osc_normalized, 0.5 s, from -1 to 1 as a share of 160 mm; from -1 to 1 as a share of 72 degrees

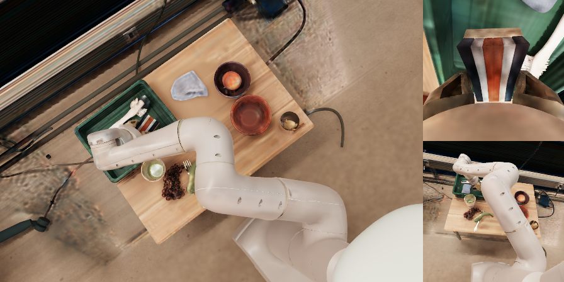R 705 182 101, 12 -43 -89, 97 25 1, 80. Camera 398 120 1348, 9 -8 -99, -63 -78 1

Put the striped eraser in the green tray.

[0.000, 0.000, -0.356, 0.000, 0.000, 0.000, 0.43]
